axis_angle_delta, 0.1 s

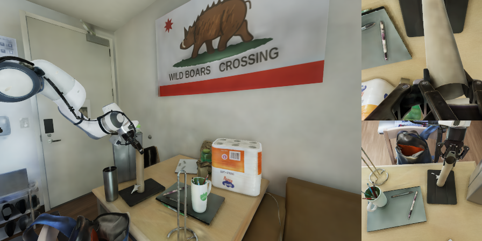R 733 174 273, 48 -10 -87, 20 98 0, 43. Camera 230 -623 568, 74 66 -11, 66 -75 -2

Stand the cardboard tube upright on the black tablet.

position: 0.0 0.0 0.0; gripper: 7.5
